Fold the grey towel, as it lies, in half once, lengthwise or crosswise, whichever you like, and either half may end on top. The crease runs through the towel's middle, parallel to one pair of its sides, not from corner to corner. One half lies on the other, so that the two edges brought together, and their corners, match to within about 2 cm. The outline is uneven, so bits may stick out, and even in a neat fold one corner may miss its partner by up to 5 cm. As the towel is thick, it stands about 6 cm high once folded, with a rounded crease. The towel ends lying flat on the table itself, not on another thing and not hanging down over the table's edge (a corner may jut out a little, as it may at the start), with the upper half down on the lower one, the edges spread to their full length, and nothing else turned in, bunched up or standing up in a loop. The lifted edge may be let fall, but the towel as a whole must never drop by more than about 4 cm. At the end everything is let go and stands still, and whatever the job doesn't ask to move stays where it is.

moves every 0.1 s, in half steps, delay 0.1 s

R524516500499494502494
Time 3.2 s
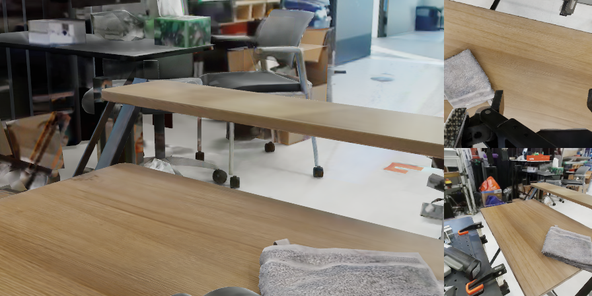C515 R462507396517599499411515543090e409394295

R549534498498488504494
R589566499499478506484
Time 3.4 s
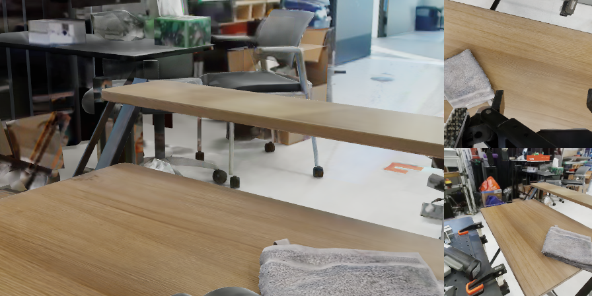C515 R462507396516599499411515543086e410394296

R623592499500472509490
R641614500499466511480
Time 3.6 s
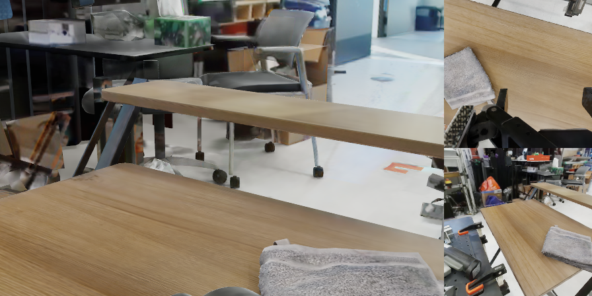C515 R467511395515599500409514539077e413394298

R646626503497464512489
R641632509497462512479
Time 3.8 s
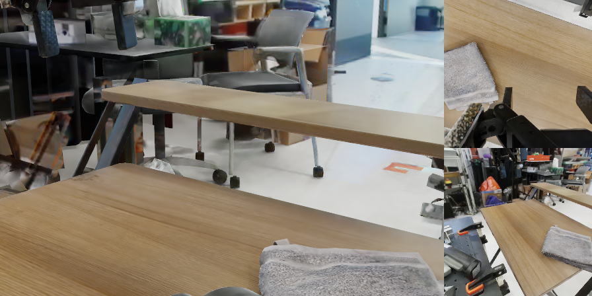C515 R477519393512599500406511532067e419395304

R636636516497462512489
R625642520499460511479
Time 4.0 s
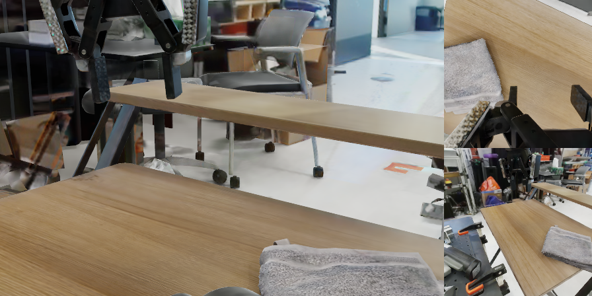C515 R490531392508600500403508521052e429398313

R619648519499462513488
R603640520501466512490
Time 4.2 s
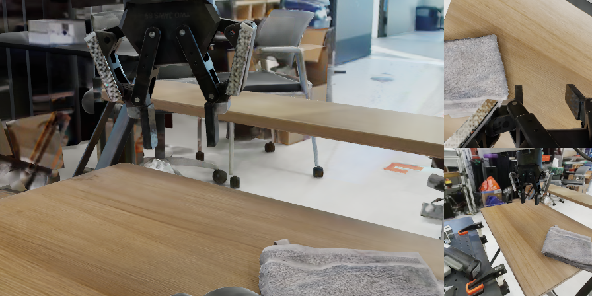C515 R498541392506600499401506511042e438403319

R589632521501468512500
R569608523503476508500
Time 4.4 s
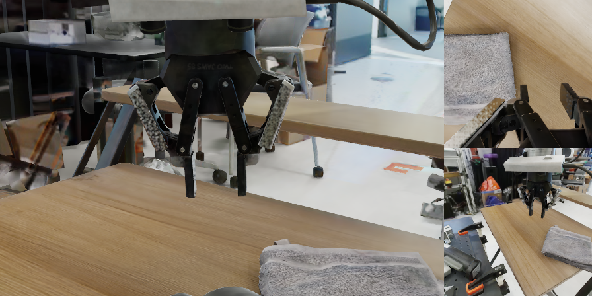C515 R503549392503600499400503505040e444407323

R554590522504480506500
R537562521505488504500
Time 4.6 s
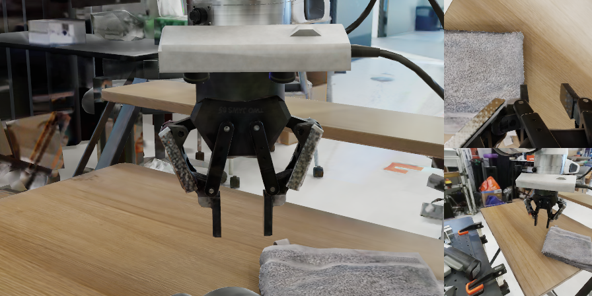C515 R508557392501600498400501500040e451412327

R526542521504492502500
R518522519504496502500
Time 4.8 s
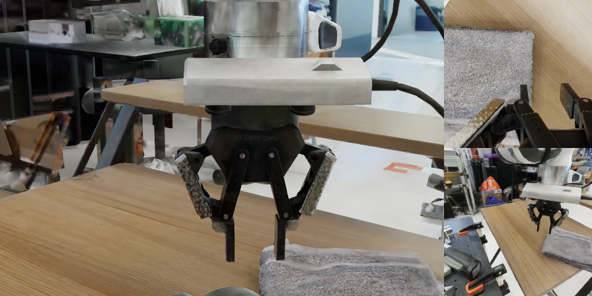C515 R510562392500600498400500497040e455416329

R510508516
R508502512
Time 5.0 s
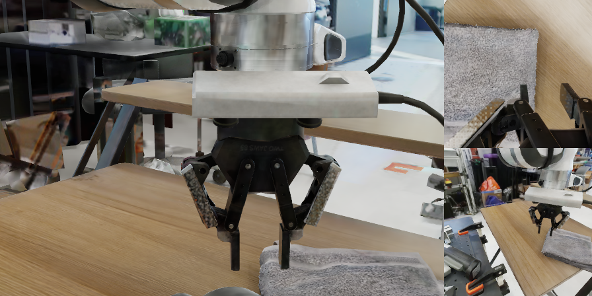C515 R511564393500600498400500496040e456418330

R505500509
R503500508
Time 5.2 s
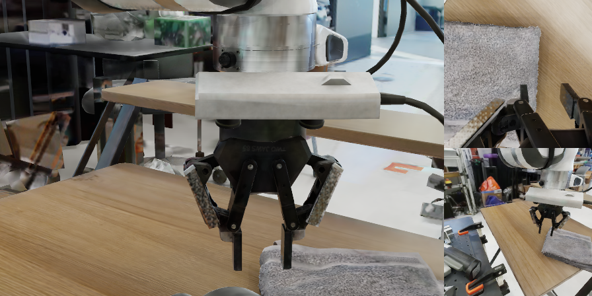C515 R512564393500600499400500496040e456418330

R503500508
R504500506
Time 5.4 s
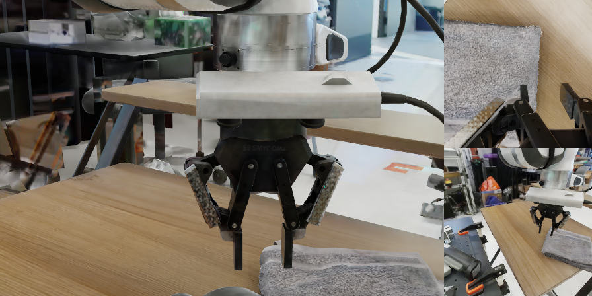C515 R512564394500600499400500496040e456418330

R502500505
hold
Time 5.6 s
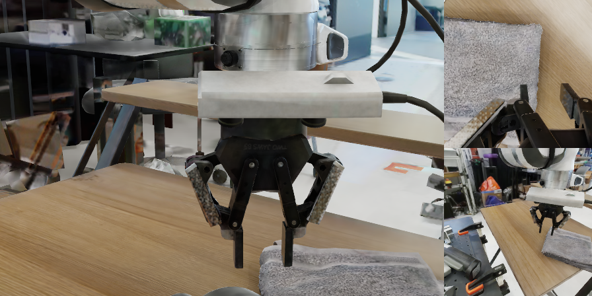C515 R512564394500600499400500495040e456418330

hold
hold
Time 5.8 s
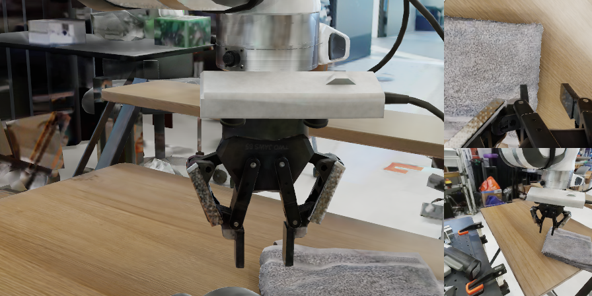C515 R512564394500600500400500495040e457418330

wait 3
R503506499
R503512499
R504514500501500498500
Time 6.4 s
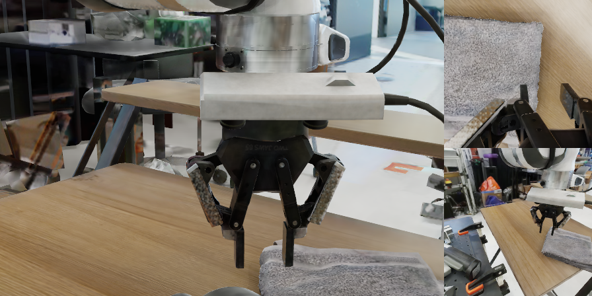C515 R512564394500600500400500495040e457419331

R504518502
R506520501
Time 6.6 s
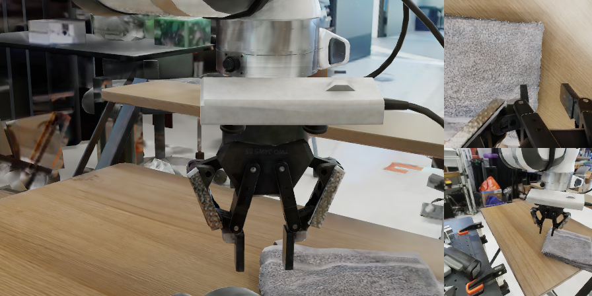C515 R512565394500600501400500495040e457419331

R506516501
R506518501
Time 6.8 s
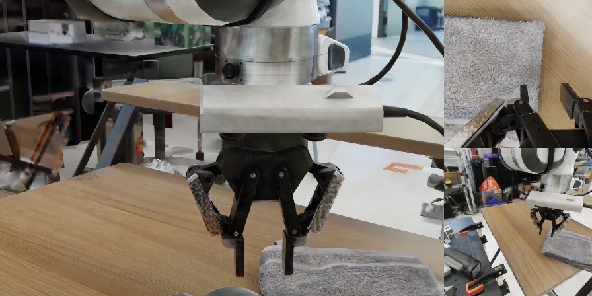C515 R512567395500600501400500495040e458420331

R507518499
R505516498
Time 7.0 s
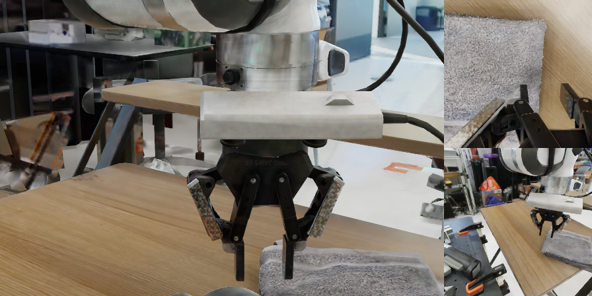C515 R512568395500600501400500495040e458420332

R506518496
R506518496
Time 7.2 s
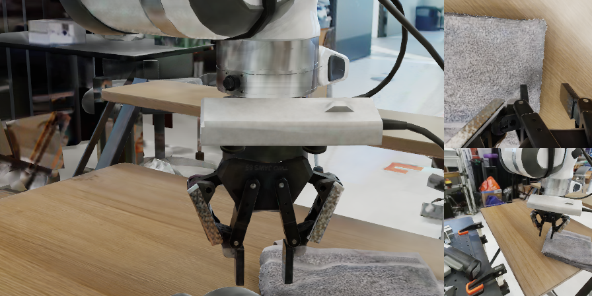C515 R512569395500600501400500495040e459421332

R506516496
R508518497
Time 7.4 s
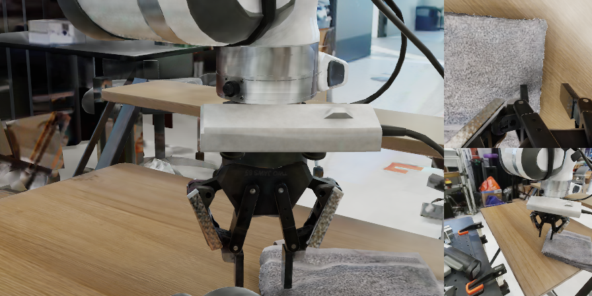C515 R512570395499600501400500496040e459422332

R508518497
R500500500500500500500
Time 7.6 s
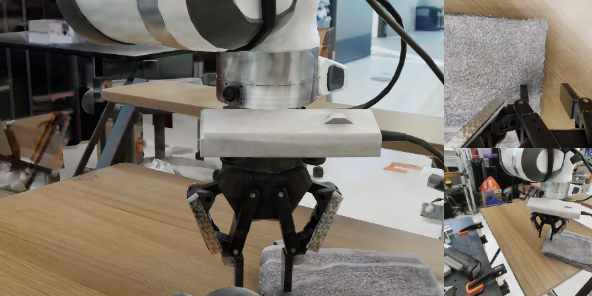C515 R512571395499600501400499496040e460422333

R500500500
hold
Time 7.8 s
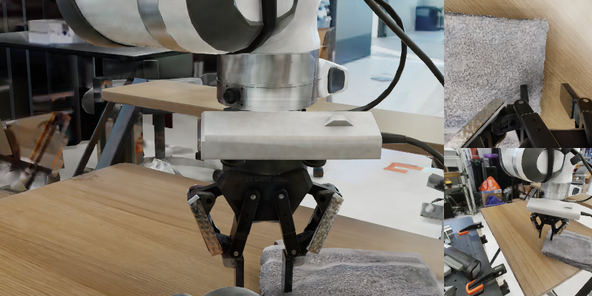C515 R512571395499600502400499496040e460423333

hold
R499500497500500500460
R499500497500500500460
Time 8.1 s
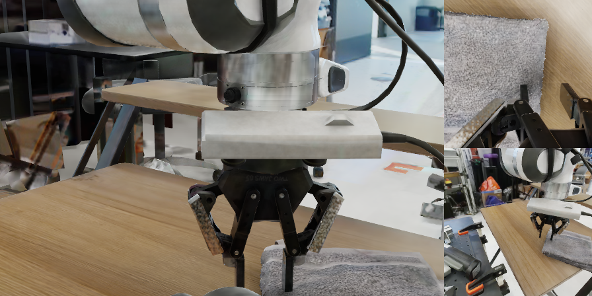C515 R512571396499600502400500496039e460423333

R499500497500500500462
R495500498499500502472
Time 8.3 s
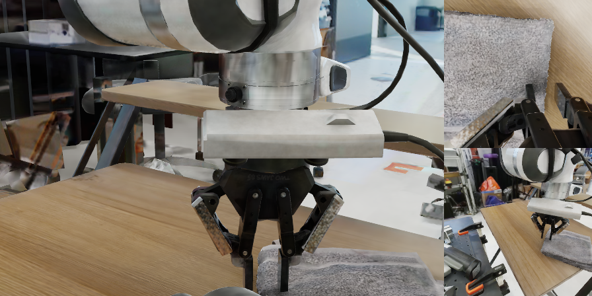C515 R513571396500600502400500496024e460423333

R495500498499500502481
R495500496497500501491
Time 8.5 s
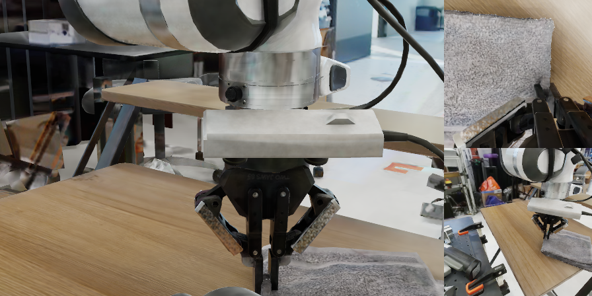C515 R512571396500600502400500496009e460423333

R496500494497500501492
R496500494497500501492
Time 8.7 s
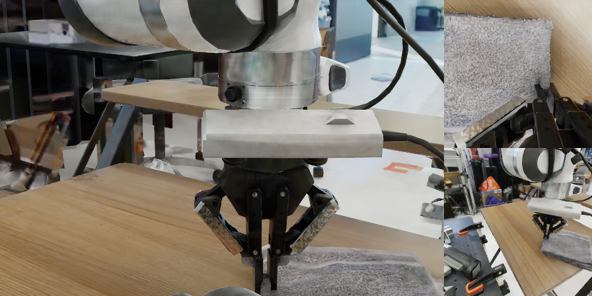C515 R512571396500600502400500496009e460423333

R496500494
R498500495
R498500495
R498500495
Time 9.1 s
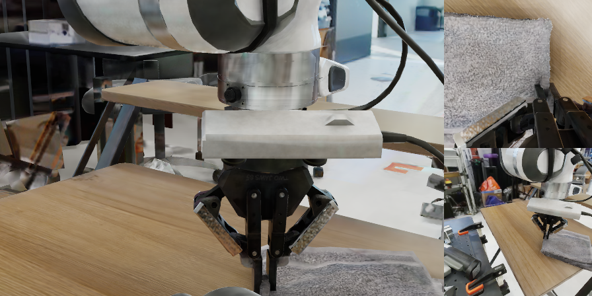C515 R512571396499600502400499496009e460423333

hold
hold
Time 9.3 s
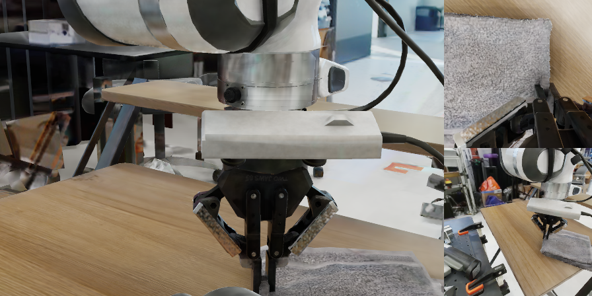C515 R512571395499600501400499496009e460423333

hold
R491480500
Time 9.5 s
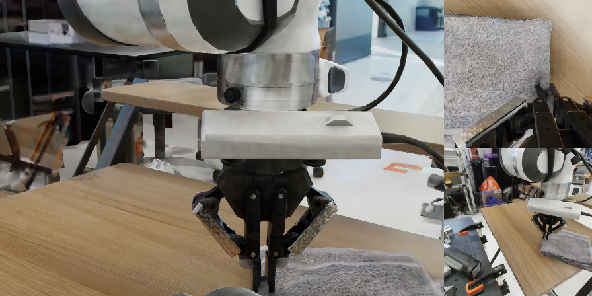C515 R512571395499600501400499496009e460423333

R479462502497500497492
R462432502
R448406503497504497492
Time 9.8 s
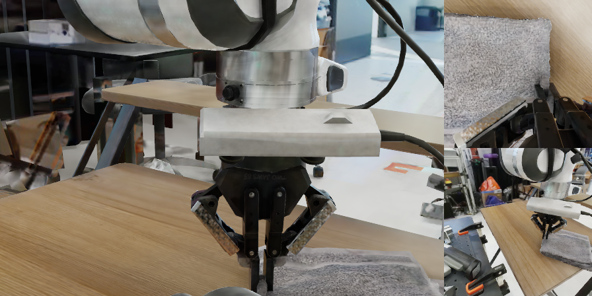C515 R510570396499600501400499495009e458421332

R442384502499506497492
R441372499499510497492
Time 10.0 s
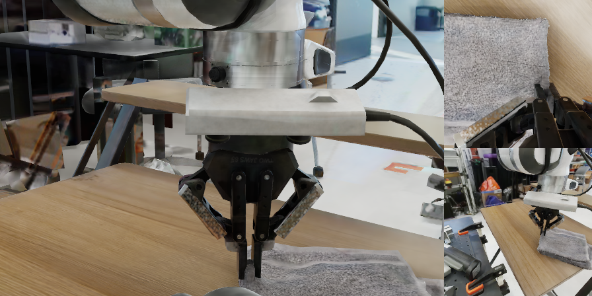C515 R508565396499600500400499495009e456418331

R464370497501512503492
R487370494502516505492
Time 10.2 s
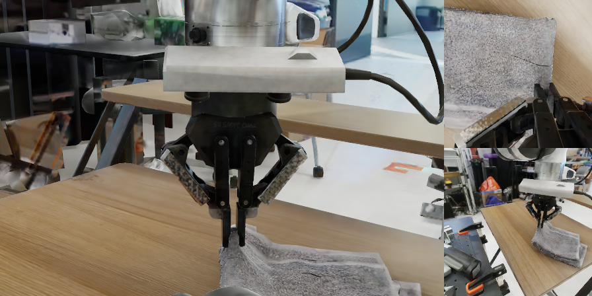C515 R504557397499600499400499496009e451414329

R532394493502516514492
R570418492502516521492
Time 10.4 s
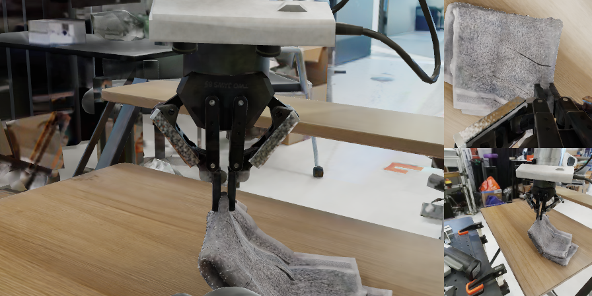C515 R503547396496600499400496501009e447409325

R600460497505514528492
R619494504507512534492
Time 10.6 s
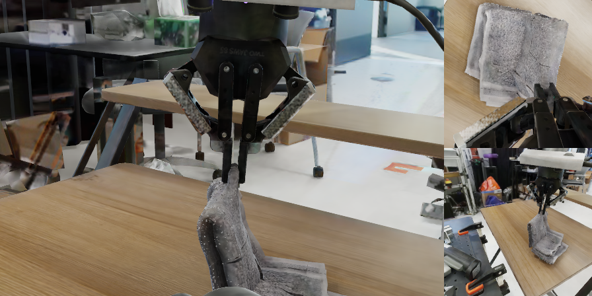C515 R507542394492600498400492504009e448408323

R623530514509512539492
R622554522509510544492
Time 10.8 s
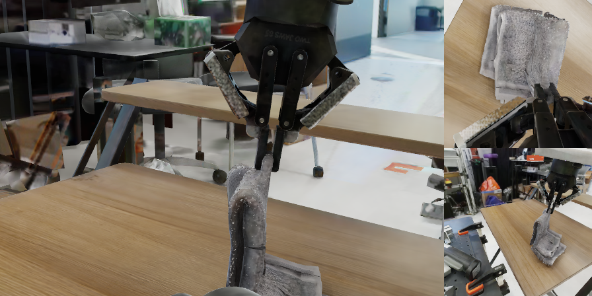C515 R514540391483599499402484507009e452411323

R615576528509510544492
R610588535510510542492
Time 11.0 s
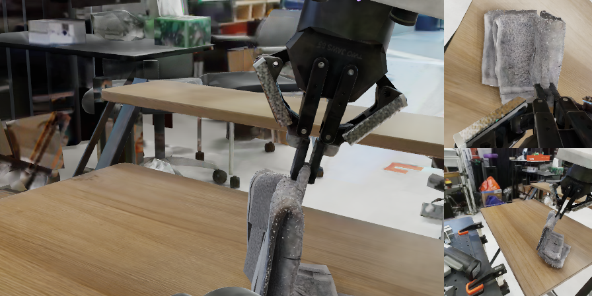C515 R521543390473596500404473510009e461418324

R593592536509508533492
R578590536510508526492
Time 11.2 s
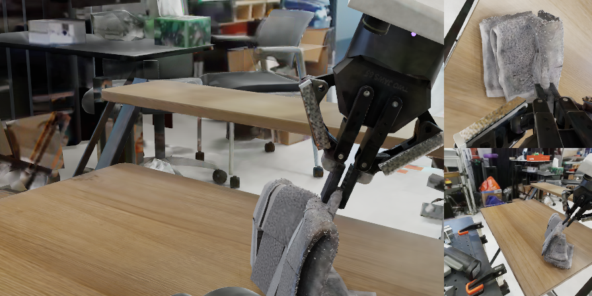C515 R528549390463593502408463512009e469427326

R557576535510506518492
R542560532508504510492
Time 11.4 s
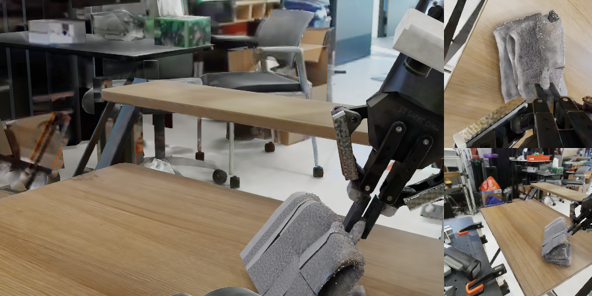C515 R532555390457590503411457514009e475437327

R531534529506502505492
R523514526505502502492
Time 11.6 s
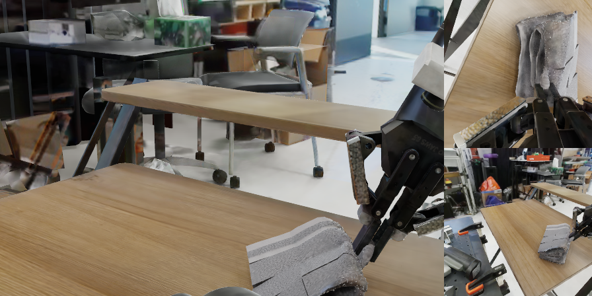C515 R534560391454589504412454514009e478443328

R520508524
R518508519
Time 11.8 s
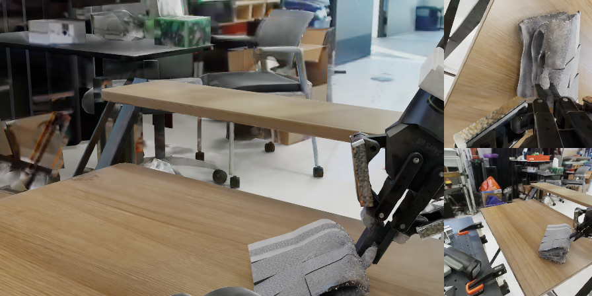C515 R535560392453588505413453513009e479445328

R515508516
R515508516
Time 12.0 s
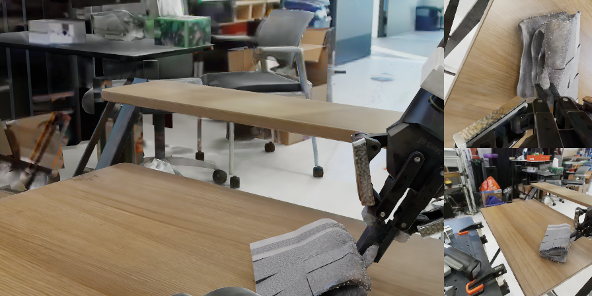C515 R535560392453588505413453513009e479446328

R512508512
R509508509
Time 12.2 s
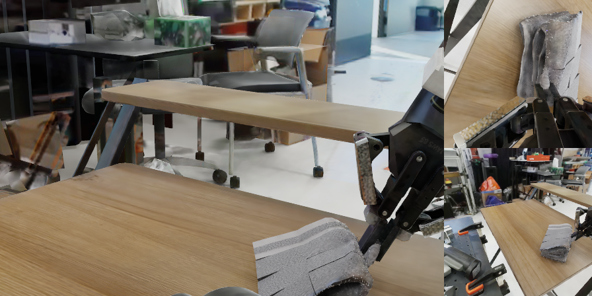C515 R536560394454588506413453513009e480447328

R505508504
R504506502
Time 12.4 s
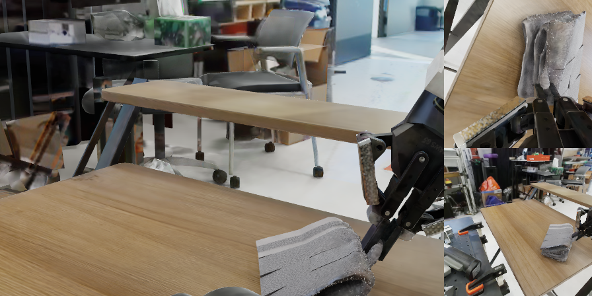C515 R536561394454588507413453513009e480447328

R500504500
hold
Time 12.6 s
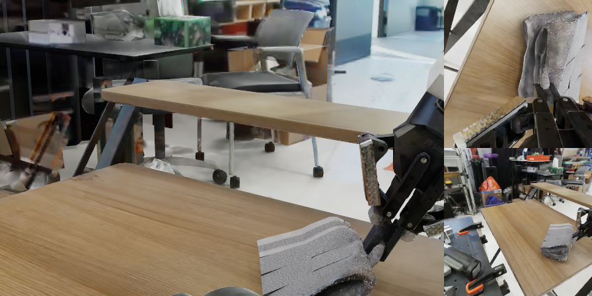C515 R537561394454588507413453513009e480448328

hold
hold
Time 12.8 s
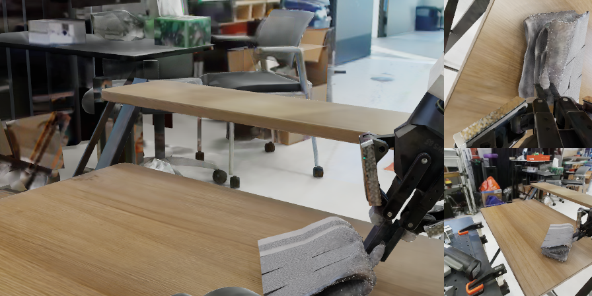C515 R537561394454588507413453513009e480448328

R498502499498500499515
R501500498498500499515
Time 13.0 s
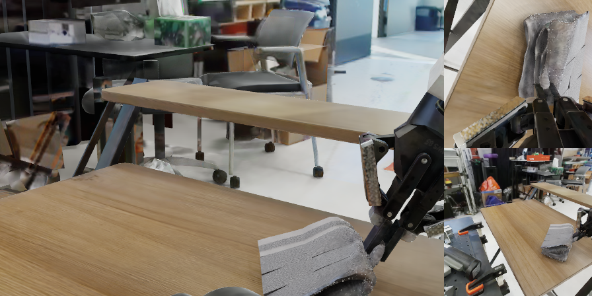C515 R537561394454588507413453513009e480448328

R503496499498500499515
R507490499499500497506
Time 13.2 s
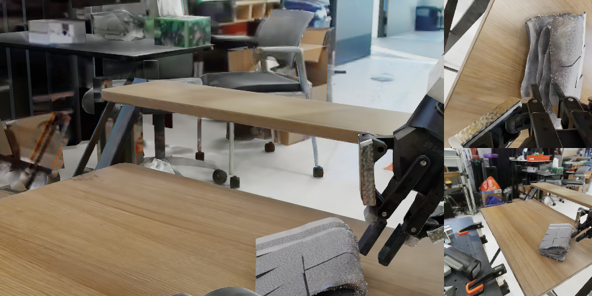C515 R537562394453588507413453513020e480448328

R515470500
R522452499
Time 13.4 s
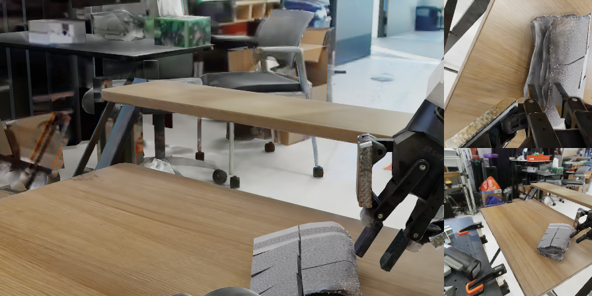C515 R537562394453588507413453513023e480449328

R523422497497500488500
R518396495495498478500
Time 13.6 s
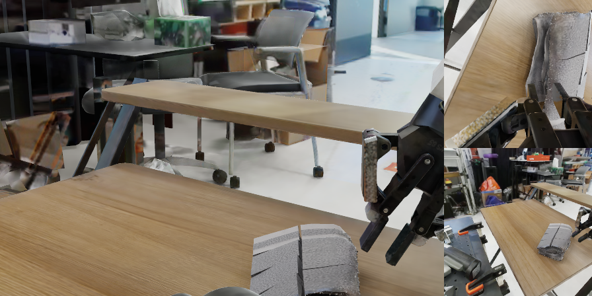C515 R538561395454589508412454513023e480448328

R502374490492498470500
R489362486489500462500
